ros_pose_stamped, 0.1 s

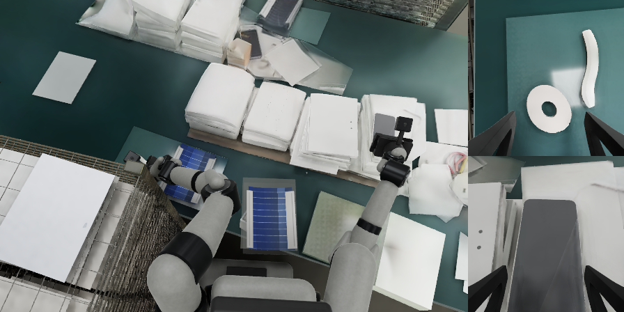R 539 -429 197, 77 -12 -63, -16 -99 0, 69. L 425 411 51, 25 59 -77, 92 -40 0, 62. Camera 25 52 1212, 38 2 -92, 5 -100 0
right_pose: {position: {x: 0.5388, y: -0.4289, z: 0.1975}, orientation: {x: 0.899, y: -0.071, z: 0.431, w: 0.032}}
right_gripper: {position: 0.0692}
left_pose: {position: {x: 0.4248, y: 0.4108, z: 0.0510}, orientation: {x: -0.788, y: -0.514, z: -0.284, w: 0.187}}
left_gripper: {position: 0.0620}

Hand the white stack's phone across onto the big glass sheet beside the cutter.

right_pose: {position: {x: 0.5389, y: -0.4287, z: 0.1975}, orientation: {x: 0.899, y: -0.071, z: 0.431, w: 0.032}}
right_gripper: {position: 0.0722}
left_pose: {position: {x: 0.4248, y: 0.4108, z: 0.0509}, orientation: {x: -0.788, y: -0.514, z: -0.284, w: 0.187}}
left_gripper: {position: 0.0634}
